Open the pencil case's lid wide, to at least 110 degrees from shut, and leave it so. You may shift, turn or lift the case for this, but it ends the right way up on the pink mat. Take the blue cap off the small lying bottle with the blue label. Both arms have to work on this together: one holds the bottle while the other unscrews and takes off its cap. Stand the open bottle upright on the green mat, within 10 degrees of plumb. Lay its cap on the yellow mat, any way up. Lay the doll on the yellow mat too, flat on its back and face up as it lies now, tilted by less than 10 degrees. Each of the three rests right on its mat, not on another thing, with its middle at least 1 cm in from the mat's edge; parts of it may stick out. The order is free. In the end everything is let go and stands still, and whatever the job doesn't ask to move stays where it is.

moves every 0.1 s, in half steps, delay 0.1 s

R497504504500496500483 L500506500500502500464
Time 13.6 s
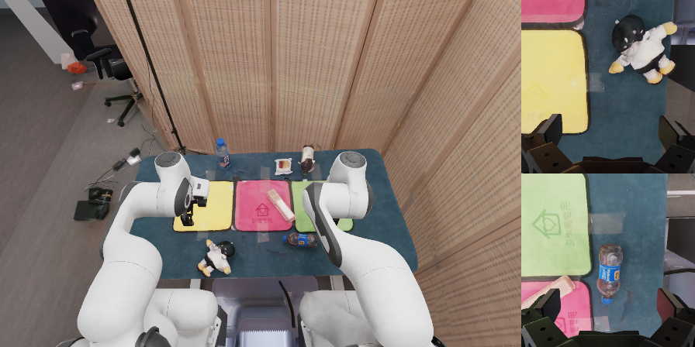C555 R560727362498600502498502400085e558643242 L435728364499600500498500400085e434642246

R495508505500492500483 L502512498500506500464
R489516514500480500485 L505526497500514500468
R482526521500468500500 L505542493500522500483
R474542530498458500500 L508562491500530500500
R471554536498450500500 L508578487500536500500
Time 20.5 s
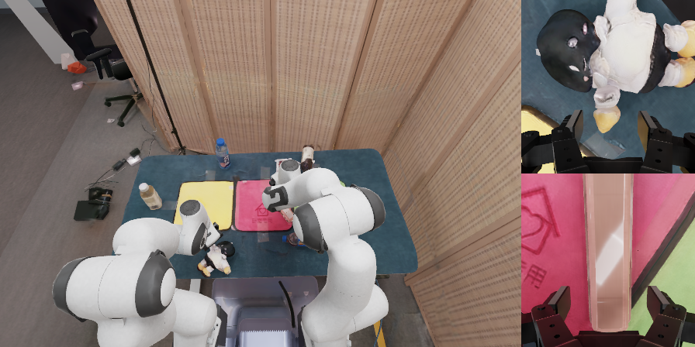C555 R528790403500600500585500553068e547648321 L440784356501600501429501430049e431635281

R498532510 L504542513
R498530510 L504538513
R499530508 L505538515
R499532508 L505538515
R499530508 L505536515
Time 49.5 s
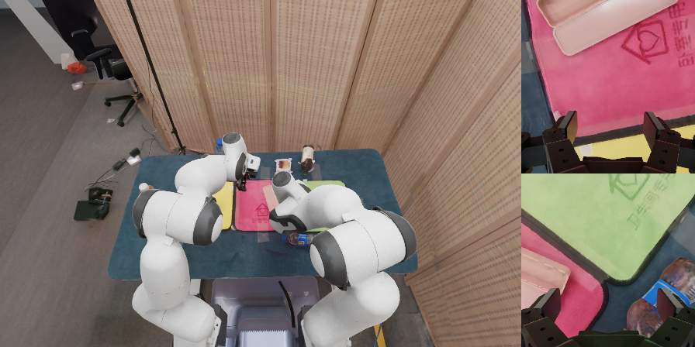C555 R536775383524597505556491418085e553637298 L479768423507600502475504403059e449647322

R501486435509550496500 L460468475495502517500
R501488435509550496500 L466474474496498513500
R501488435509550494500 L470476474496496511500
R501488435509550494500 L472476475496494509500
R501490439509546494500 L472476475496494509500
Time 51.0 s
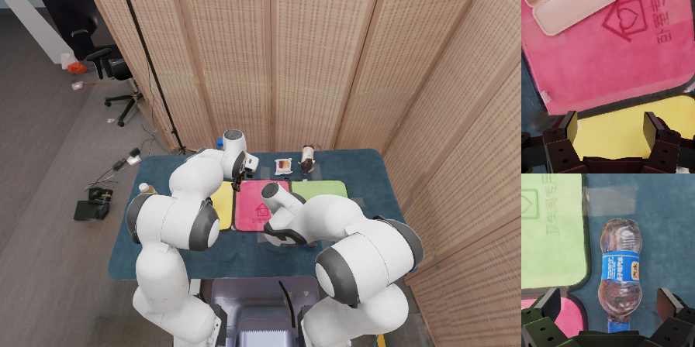C555 R537775367535594497492500400085e554636291 L474763419500600499474499403059e448645318

R499492469500506502500 L503500507
R499492473 L503500507
R497492473 L501500506
R496492475 L501500504
R496492475
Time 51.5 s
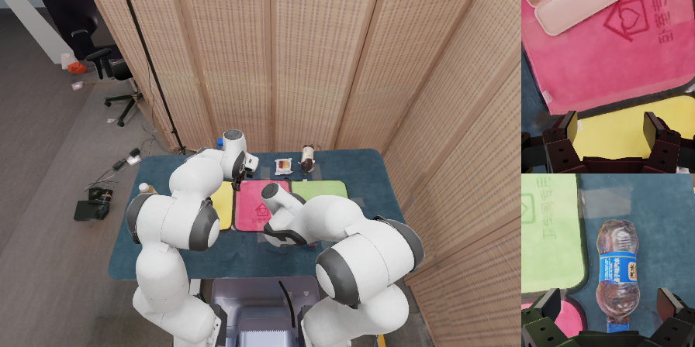C555 R537775366536593497491500400085e555636290 L474763419500600500474500403059e448645318

R498492477
R499494482
R500496490
R501498496
hold
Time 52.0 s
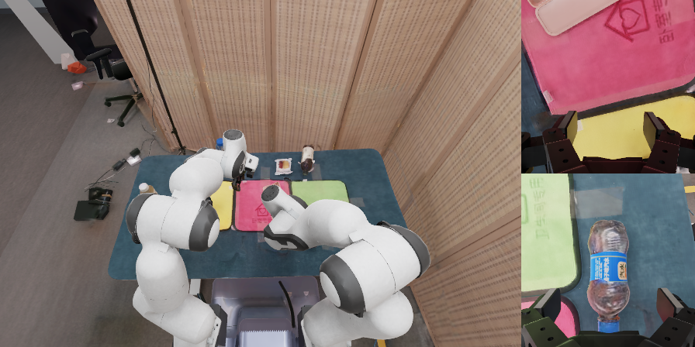C555 R537773363535594497490500401085e556635287 L474763419500600500474500403059e448645318

R499502504
R499504504
R499504504
R499504504
R499504504
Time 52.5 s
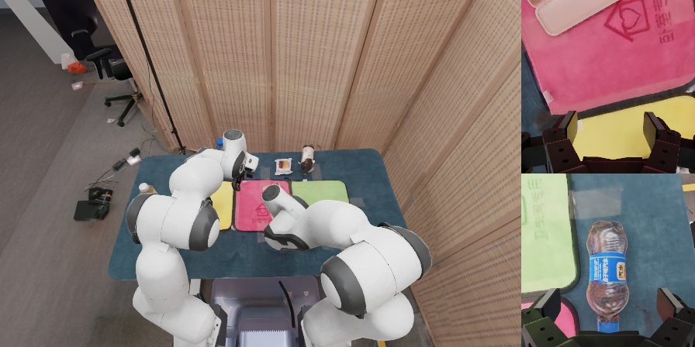C555 R537773363534594496489500401085e556635287 L474763419500600500474500403059e448645318

R497504504
R497504504
R497504504
R501510504
R503518505
R508536503
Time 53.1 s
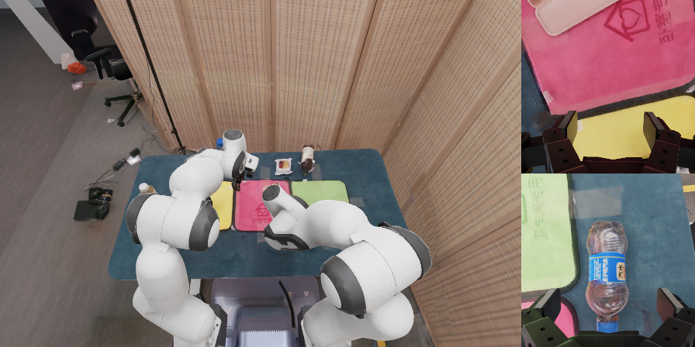C555 R537774363534594496490499401085e556635288 L474763419500600500474500403059e448645318

R513552504
R520572504
R526584501
R532588502
R532586502
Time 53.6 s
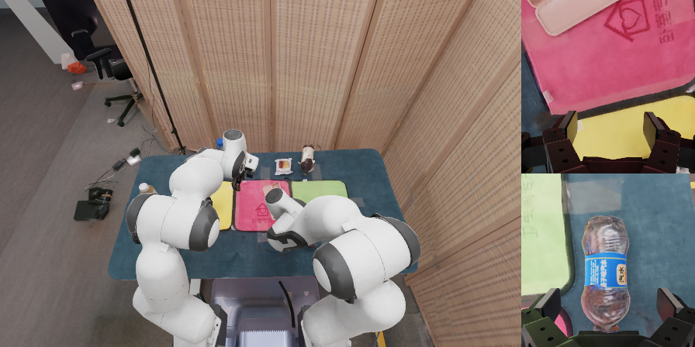C555 R539784362533594494490497401085e553637296 L474763419500600500474500403059e448645318

R530578501505500497500
R528572503507500497500
R524560502507500497500
R520548504506500499500
R513532504
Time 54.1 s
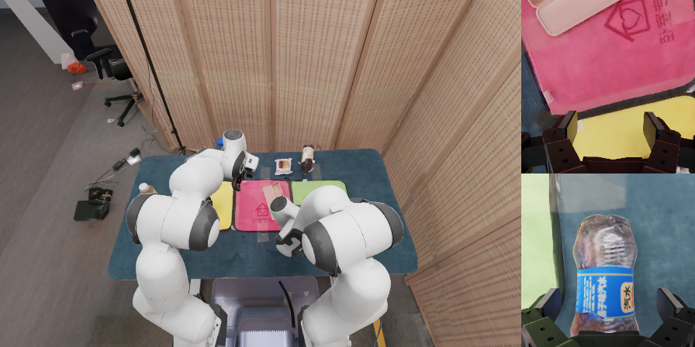C555 R544796361533594494490497401085e550640307 L474763420500600500474500403059e448645318

R509518508506500499500
R504508509507500497500
R502504511507500497500
R502502513507500497460
R503504509506500499460
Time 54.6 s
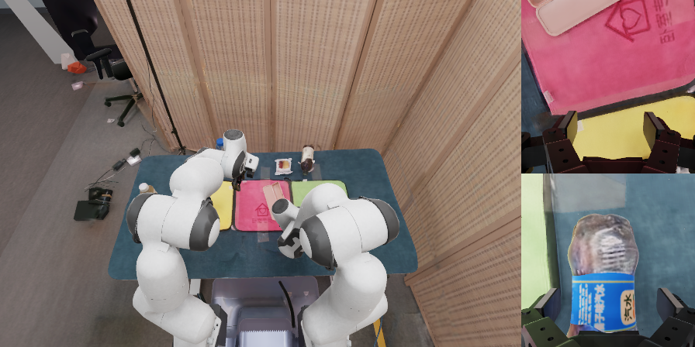C555 R545798361533594495490498401084e549641309 L474763420500600500474500403059e448645318

R501504506504500499460
R500504502502500498460
R498504500500500500460
R498504498500500500460
R498504498500500500460
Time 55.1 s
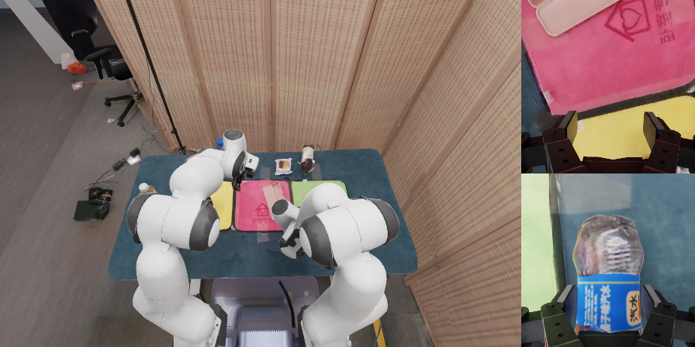C555 R545798363534594497490500400058e549641310 L474763420500600500474500403059e448645318

hold
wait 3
R498496498499500504490 L504498499
R498488500499500506490 L511494496
R496468499501500514490 L526486492500502500500
R496446499502502523490 L538480491500504500500
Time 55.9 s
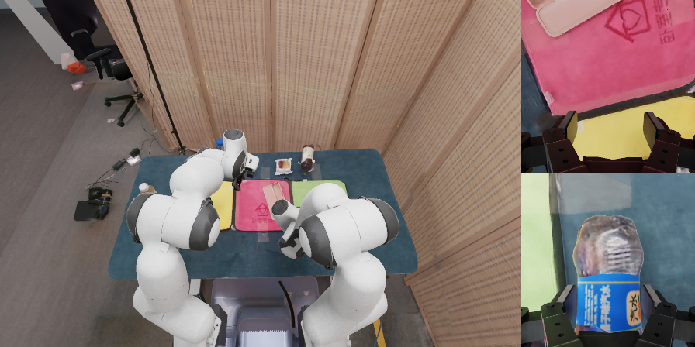C555 R545798363534594497490500401058e549641309 L475763420500600500474500404059e448645318

R496422501504502533490 L551470485500506500500
R500400500507502540490 L561464478
R509392508510500545490 L566458473498506502500
R512394514512500547490 L566452471
R514410523513500551490 L564450469500504502500
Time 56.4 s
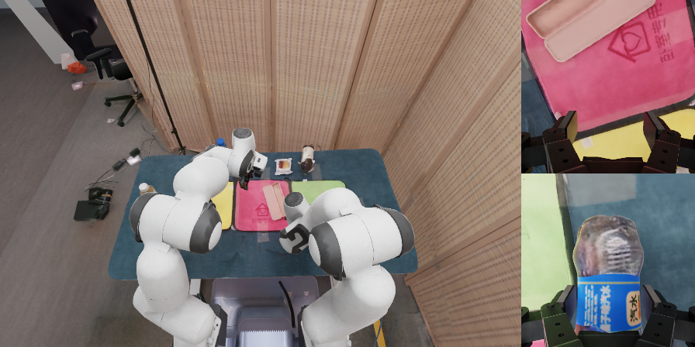C555 R544789367512599498487500401058e555638301 L487759419501600501467501406059e450645317

R510428532513500553490 L563450469500502502500
R505442540514500555490 L563450469500502502500
R500450545514500555490 L561452468497502504500
R495452550514500555490 L563452469497502504500
R490452557514498557490 L563452469497502504500
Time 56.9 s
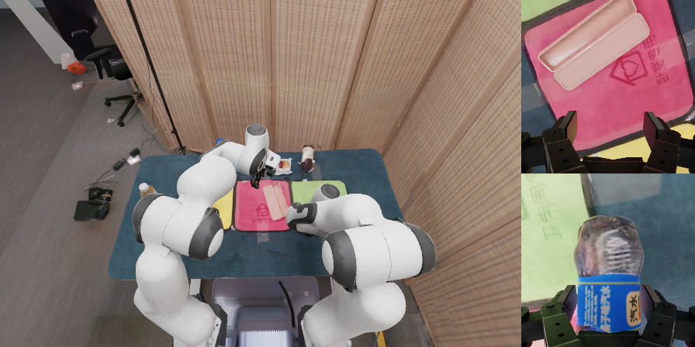C555 R549783373484599504483501402058e560636295 L498753416501600501462501407059e452644315

R485458560514498559490 L562454470500502502500
R484464564514498559490 L562454470500502502500
R484472566516498558490 L564460469499504504500
R486478567516498558490 L567464467499504504500
R486480567518500560490 L577474467499504504500
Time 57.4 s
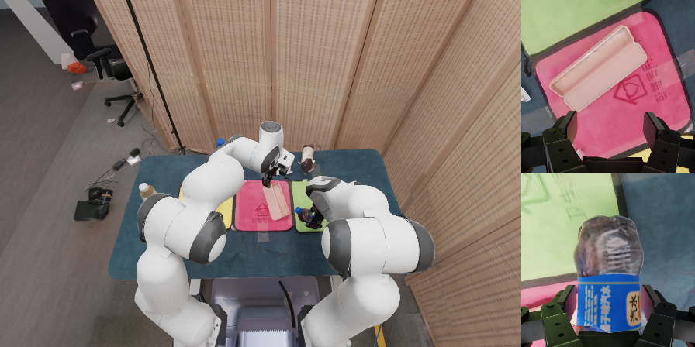C555 R551779382454588510479500402058e560638301 L511746412501600501457501410059e454644314

R490480569520500560490 L585482468497506504500
R491478574522502561490 L589494469497506504500
R490476577524502559490 L594502474497506504500
R486472567522502547490 L568508482
R486468567522502547490 L570508484499502504500
